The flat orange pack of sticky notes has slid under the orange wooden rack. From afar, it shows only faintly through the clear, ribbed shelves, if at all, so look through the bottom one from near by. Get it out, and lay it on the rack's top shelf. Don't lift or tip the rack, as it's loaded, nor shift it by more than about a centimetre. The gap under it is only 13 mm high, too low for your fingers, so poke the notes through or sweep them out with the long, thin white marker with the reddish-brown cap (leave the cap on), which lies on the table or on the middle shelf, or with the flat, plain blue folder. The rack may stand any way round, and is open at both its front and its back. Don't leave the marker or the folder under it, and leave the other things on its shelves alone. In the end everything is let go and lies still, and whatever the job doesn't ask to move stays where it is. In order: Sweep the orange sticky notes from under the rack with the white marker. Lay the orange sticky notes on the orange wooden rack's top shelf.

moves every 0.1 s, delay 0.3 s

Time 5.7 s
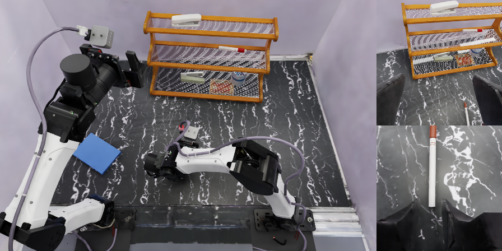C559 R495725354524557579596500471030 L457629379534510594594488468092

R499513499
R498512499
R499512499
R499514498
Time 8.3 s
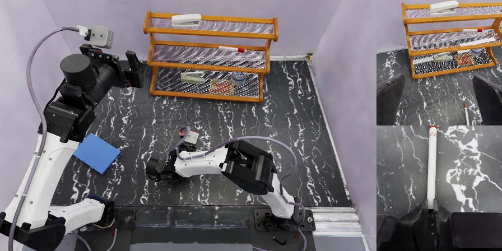C559 R495732354524556580596500471009 L457629379534510594594488468092

R509470510501493495492
R511461518502490498493
R511453526504489502492
R513457536506488506493
R516465542507487507493
R511477534506489505492
R512481532506490505493
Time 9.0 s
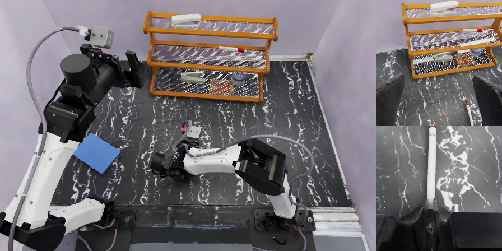C559 R498727355520556580597496478009 L457629379534510594594488468092

R512481532507490505493
R518483529506490504493
R524480532507491504493
R524479535507492505493
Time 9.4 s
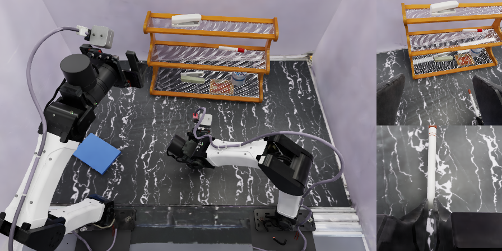C559 R508723364512556582599498487009 L457629379534510594594488468092

R522481531507492505493
R523483531507493504492
R525484531507493505492
R523484529507494505492
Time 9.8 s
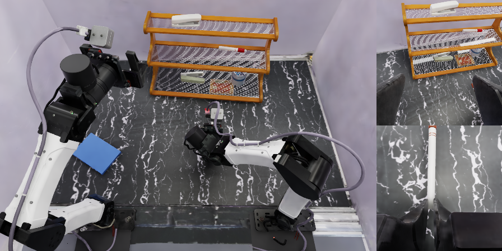C559 R517723370507557582600497493009 L457629379534510594594488468092

R526489529507497505492
R523492528507498506492
R515492523507498505492
R512495520506499505492
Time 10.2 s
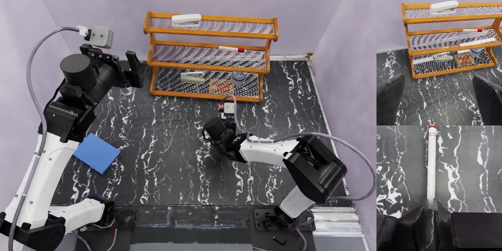C559 R530724377505558581600498496009 L457629379534510594594488468092

R510495519506500504492
R511499518505501504492
R508499515505501503492
R507500513504502502492
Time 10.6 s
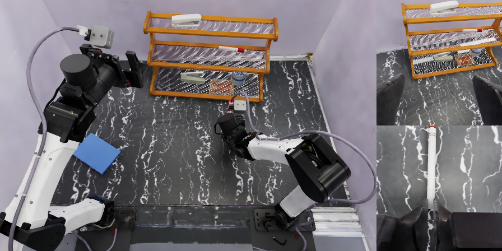C559 R537727380504559581600499495009 L457629379534510594594488468092

R505500512504502502492
R505499511504503502492
R505499511504503501492
R505500509504503501492
